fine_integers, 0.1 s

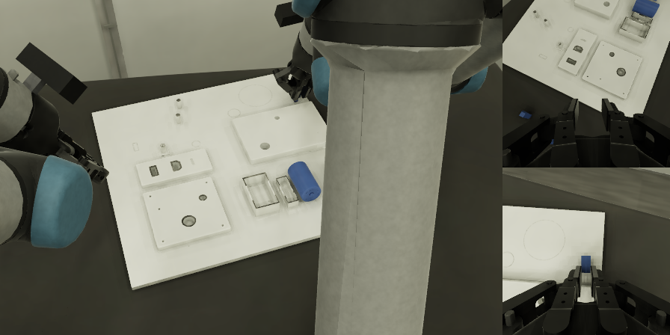R 666 -223 43, 37 9 -93, 22 -97 0, 11. L 438 125 150, 26 -39 -88, -82 -58 1, 29. Camera -126 4 716, 67 -12 -73, -17 -98 0
66568,-22280,4279,-30206,-3400,-5888,1106,43784,12453,14951,25244,-13054,6152,2877

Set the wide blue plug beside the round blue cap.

66564,-22278,4812,-30214,-3398,-5890,21,43572,5386,16527,22700,-15327,6461,2860
